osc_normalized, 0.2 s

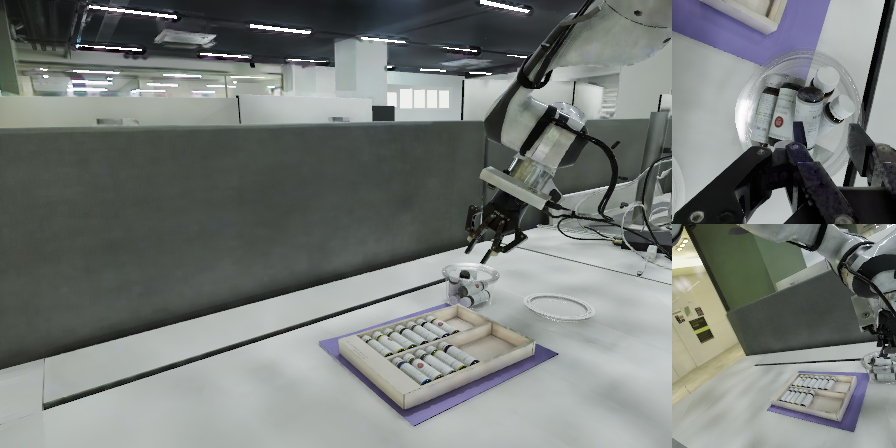R 688 -253 111, 30 38 -88, 89 21 40, 32. Camera 143 496 390, 80 -55 -23, -57 -82 -2

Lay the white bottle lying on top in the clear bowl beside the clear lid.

[-0.013, 0.016, -0.021, 0.002, -0.001, -0.025, 0.24]
